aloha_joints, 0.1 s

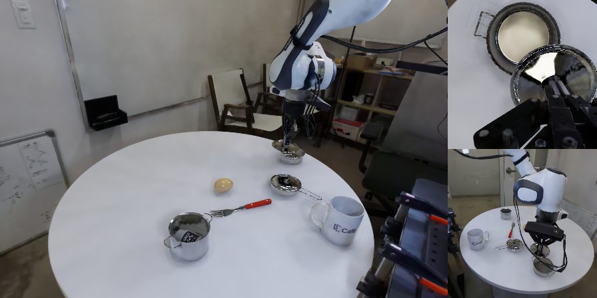R joints -11 50 -16 -99 25 146 -86, 586 -286 95, 2 2 -100, -69 72 0, 2. Camera 245 531 513, 54 -70 -47, -78 -63 5
[-0.187, 0.873, -0.285, -1.732, 0.441, 2.556, -1.507, 0.03]

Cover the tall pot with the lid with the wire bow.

[-0.005, 0.774, -0.311, -1.921, 0.459, 2.642, -1.327, 0.00]
